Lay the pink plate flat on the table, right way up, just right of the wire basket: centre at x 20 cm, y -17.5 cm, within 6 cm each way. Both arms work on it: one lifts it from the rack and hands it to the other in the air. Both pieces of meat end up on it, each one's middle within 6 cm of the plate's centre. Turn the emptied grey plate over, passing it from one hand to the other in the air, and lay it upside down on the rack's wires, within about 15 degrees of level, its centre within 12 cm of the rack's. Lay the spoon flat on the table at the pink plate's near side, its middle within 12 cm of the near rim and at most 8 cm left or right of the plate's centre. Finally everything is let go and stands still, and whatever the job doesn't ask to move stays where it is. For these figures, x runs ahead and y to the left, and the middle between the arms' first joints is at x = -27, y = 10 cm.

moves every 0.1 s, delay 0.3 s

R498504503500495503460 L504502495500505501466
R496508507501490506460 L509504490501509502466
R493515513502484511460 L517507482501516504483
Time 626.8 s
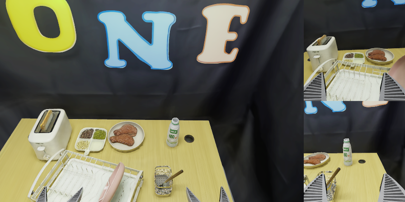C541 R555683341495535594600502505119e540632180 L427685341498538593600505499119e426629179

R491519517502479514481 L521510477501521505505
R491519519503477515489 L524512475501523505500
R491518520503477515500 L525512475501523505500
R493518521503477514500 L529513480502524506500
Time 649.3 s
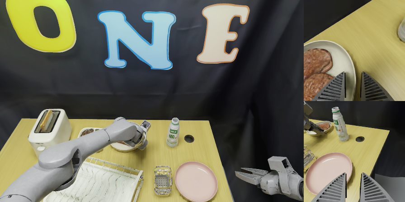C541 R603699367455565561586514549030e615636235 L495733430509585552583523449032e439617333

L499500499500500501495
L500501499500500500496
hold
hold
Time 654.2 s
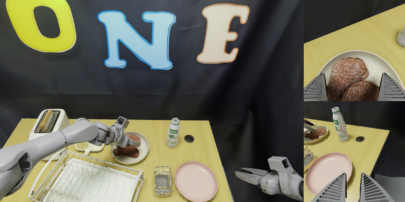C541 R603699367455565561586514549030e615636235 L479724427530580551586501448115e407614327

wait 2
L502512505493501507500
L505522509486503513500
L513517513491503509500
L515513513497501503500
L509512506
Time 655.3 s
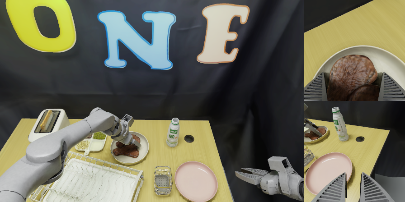C541 R603699367455565561586514549030e615636235 L480734431521589540585504447115e433612334

hold
hold
hold
L500502500
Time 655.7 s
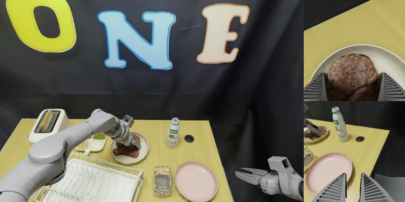C541 R603699367455565561586514549030e615636235 L481735432521589540585504447116e435613334

L500500500
L500500500
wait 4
L500500500500500500494
L500500500500500500494
L499500500500500500488
L498500500500500500488
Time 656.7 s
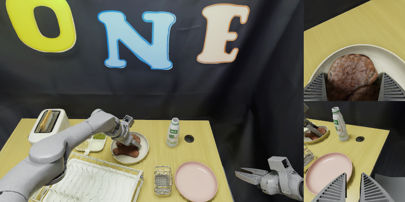C541 R603699367455565561586514549030e615636235 L481735432522589540585504447115e435613334

L498501500500500501488
L497501500500500501488
L497501500500500501494
L497501500500500501494
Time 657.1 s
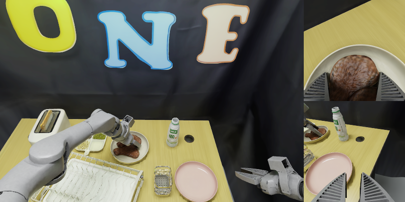C541 R603699367455565561586514549030e615636235 L481735432522589540584503447106e435613334

L497501500500500500494
L497501500500500500504
L497501500
L498501500
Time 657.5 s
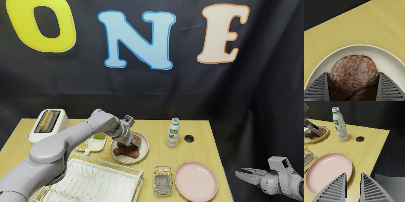C541 R603699367455565561586514549030e615636235 L481735432522589540584503447105e435613334

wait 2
L499492499
L499483499
L503469498
L507460496
L520464485501501499500
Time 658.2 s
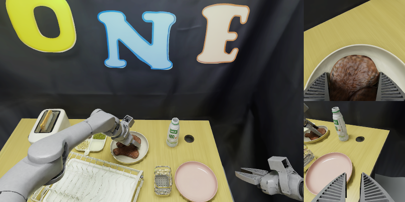C541 R603699367455565561586514549030e615636235 L481734431522589540584504446105e433612334

L530472476501502499500
L541480466501504499500
L545485461501504499500e489517495
L549487459501504499500e495521496
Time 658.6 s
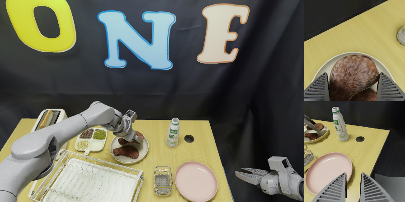C541 R603699367455565561586514549030e615636235 L486721427522589541584504446105e425608334

L549493455500504499500
L554494460500505498500
L558493467500504498500
L562495474501504498500
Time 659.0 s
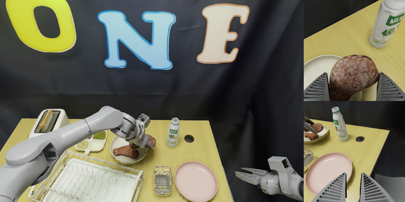C541 R603699367455565561586514549030e615636235 L503714413524587542582505443105e421612332

L567497478501504498500
L566500481501504498500e545510499
L566500482501504498500e548509496
L564505475500504498500
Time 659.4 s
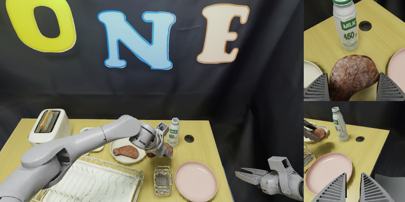C541 R603699367455565561586514549030e615636235 L525713401528587541578504438105e430616333

L563505473501504498500
L558510468501503498500
L553515462500503498500
L538514467
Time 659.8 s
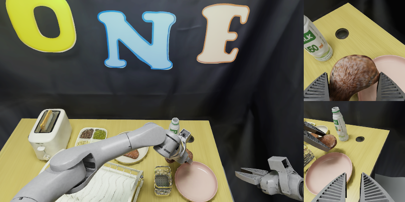C541 R603699367455565561586514549030e615636235 L549715394531586541575504434105e448619331

L526509476
L513504489
L505501496
hold
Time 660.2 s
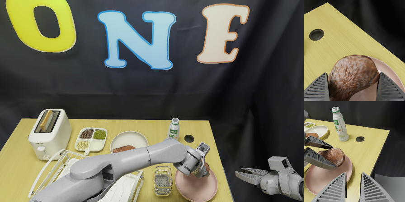C541 R603699367455565561586514549030e615636235 L566720382533585541573504432105e460622327

hold
L501499501
L501499501
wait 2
L500507501
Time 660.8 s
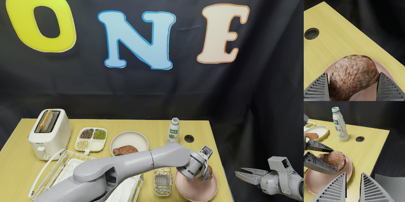C541 R603699367455565561586514549030e615636235 L568721380534585541573503432105e463623326

L501516501
L502524498
L503528498
L503523498
L502516498
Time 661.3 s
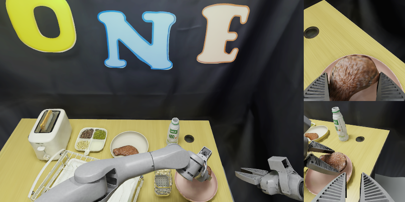C541 R603699367455565561586514549030e615636235 L568725380533585541573504432105e464624325

L502509498
L502506498
L502503498
L502501499
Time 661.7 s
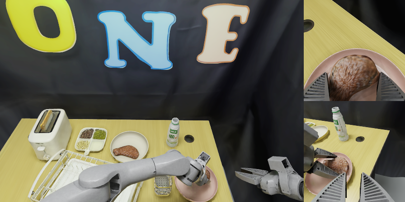C541 R603699367455565561586514549030e615636235 L568733380534585541573504432105e466626323

L501501499
hold
hold
hold
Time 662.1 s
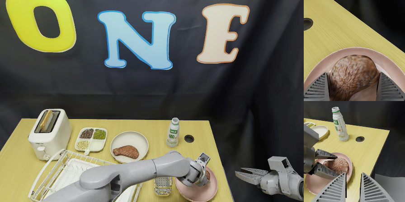C541 R603699367455565561586514549030e615636235 L568734380534585541574504432105e467626323

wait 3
L500500499500500500514
L500500499500500500513
L500500500501500500509
hold
hold
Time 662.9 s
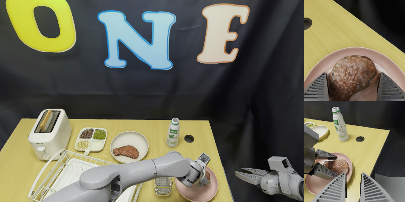C541 R603699367455565561586514549030e615636235 L569734380534585541573503432112e467626323

hold
L498491499
L497482497
L493471494
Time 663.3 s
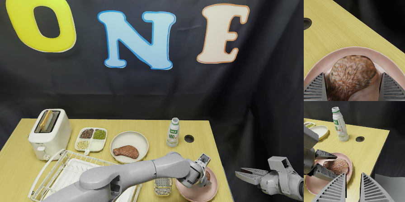C541 R603699367455565561586514549030e615636235 L569734379534585541573504432116e466627323

L489462494
L478466502500503500500
L468473511500505500500
L453481524501506499500
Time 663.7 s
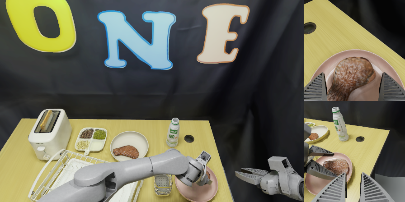C541 R603699367455565561586514549030e615636235 L567726378534584541574504432116e461626325

L447486529501507498500
L440489535501507499500e442491506
L439489536501507499500e446489501
L438492532501507499500
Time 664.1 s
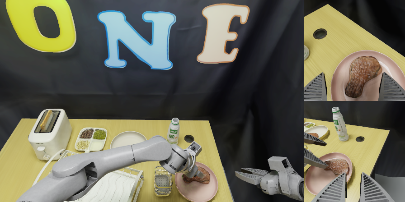C541 R603699367455565561586514549030e615636235 L555716382539584539568502427116e444624330

L439491533501506499500
L439491532501506499500
L440490532501506499500
L438496527500506500500
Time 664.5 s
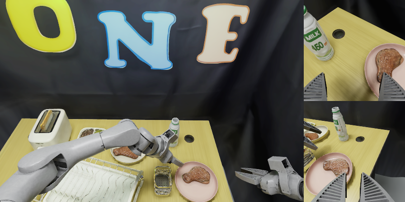C541 R603699367455565561586514549030e615636235 L532712395545582535560501420116e424619331

L438502522500505501500
L436508517500505502500e474495489
L436511514499505502500e477499489
L436518508497504503500
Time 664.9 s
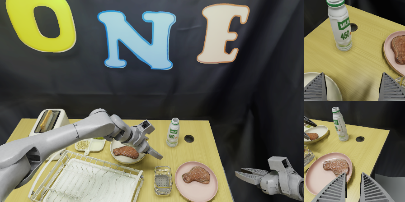C541 R603699367455565561586514549030e615636235 L509712404549582530551501414116e410611329

L436519508498504503500
L438513511499505502500
L437513512499505502500
L452509510499503502500
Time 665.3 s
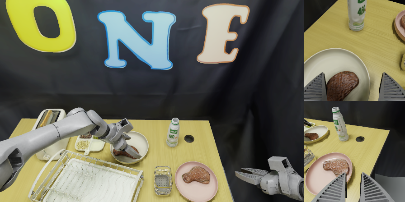C541 R603699367455565561586514549030e615636235 L484718409547585524544501410116e402609325

L468506507499502501500
L486502504e500505499
L497500502e499505499
L502503497
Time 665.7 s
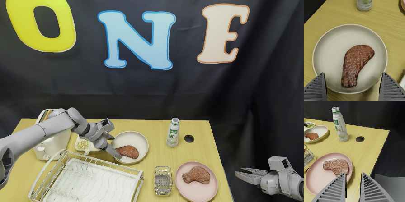C541 R603699367455565561586514549030e615636235 L462723412546586520539501408116e399608324

L501502497
hold
hold
L501501499500499501494
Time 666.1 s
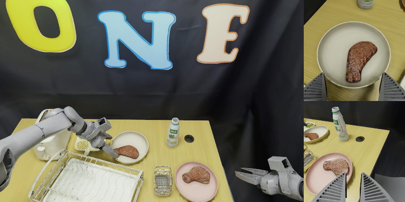C541 R603699367455565561586514549030e615636235 L460723413546586520538501408116e399609324

L502501498500498501494
L505510500499498503488
L506520502498498505488
L510524504498499504488
L511523504499500502488
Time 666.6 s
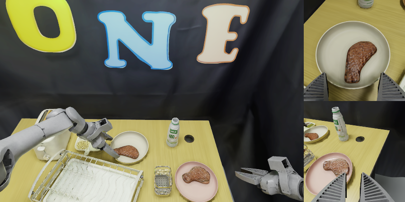C541 R603699367455565561586514549030e615636235 L461724413545587520539501408108e400610324

L508516502500500500488
L504511500500500500488
L500507500500500500488
L501505501501500500488
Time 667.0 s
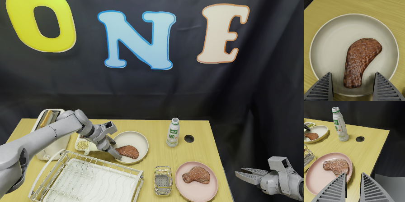C541 R603699367455565561586514549030e615636235 L464732414541589519541501409086e407613328

L500503500500500500490
L500501500500500500495
hold
hold
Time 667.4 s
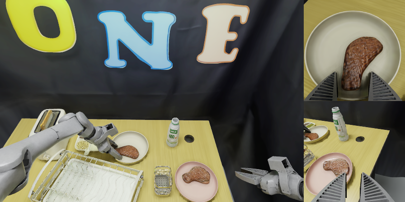C541 R603699367455565561586514549030e615636235 L464734414541589519541501409067e409614328

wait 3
L499501500500500500494
L499501500500500500494
L500500500500500500488
L500500500500500500488
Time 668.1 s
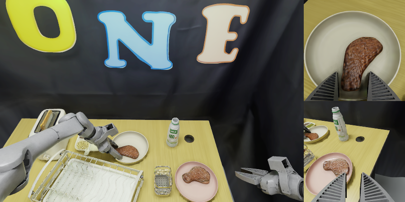C541 R603699367455565561586514549030e615636235 L464735414541589519541501409062e409614328

L500500501500500500488
L499500501500500500488
L500500500500500500488
L501500499500500500488
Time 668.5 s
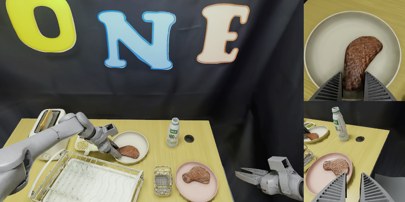C541 R603699367455565561586514549030e615636235 L464735414541589519541501409045e409614328

L501500499500500500494
L499500500500500500494
L499500500500500500494
L500500500500500500504
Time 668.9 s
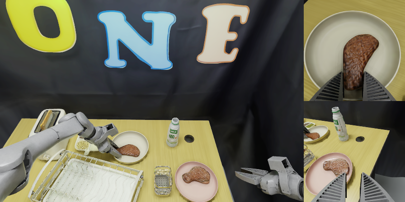C541 R603699367455565561586514549030e615636235 L464735414541589519540501409041e409614328

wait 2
L500490500
L500481500
L502465501
L504454500
L517454494501501499500
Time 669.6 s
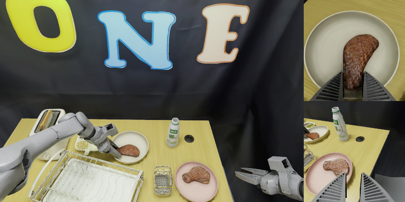C541 R603699367455565561586514549030e615636235 L464733413541589519540501409041e408613328

L529460486
L544468477501503498500
L551473472501504498500
L556477469501504498500e501508500
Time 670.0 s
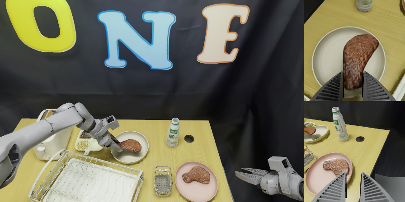C541 R603699367455565561586514549030e615636235 L469718411541589519540501408041e402606326

L557479468501504499500e506512502
L560491463499504499500
L563493463499504498500
L565495465500504498500
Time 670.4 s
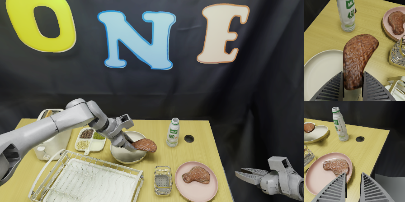C541 R603699367455565561586514549030e615636235 L489706401545587519536502407041e401605325

L566498464500504499500
L566499464500504499500
L567498464499504498500
L562505462499503498500
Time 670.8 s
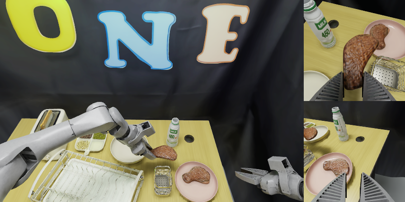C541 R603699367455565561586514549030e615636235 L512703389547587518532502405041e409611328

L557511463500503498500
L545529459499503499500e526519499
L535541458499503499500e519520496
L522534472
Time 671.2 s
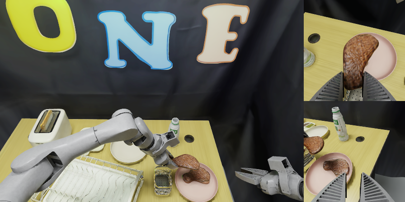C541 R603699367455565561586514549030e615636235 L536704377549586517529502404041e422619331

L516524479
L509511490
L505503495e501498501
L503499500e499495502
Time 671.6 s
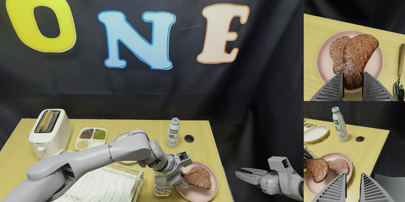C541 R603699367455565561586514549030e615636235 L547718363550585515526501404041e430627330

L502497503
L501498503
L501498502
L501498501
